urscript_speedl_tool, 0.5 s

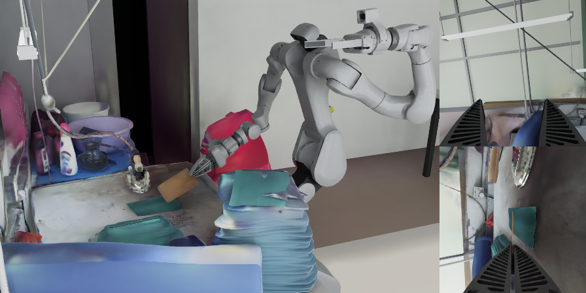R -119 836 1939, -76 45 -47, 38 89 23, 2. L 293 212 1440, -90 1 -43, -43 11 90, 119. Camera 956, 0 34 94, 100 0 0

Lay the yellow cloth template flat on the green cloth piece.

speedl(in_tool([0.028, -0.045, 0.102, 0.00, -0.18, -0.08]), a=5) # right
rq_move(255) # right
speedl(in_tool([0.000, 0.000, 0.000, 0.00, 0.00, 0.00]), a=5) # left
rq_move(3) # left
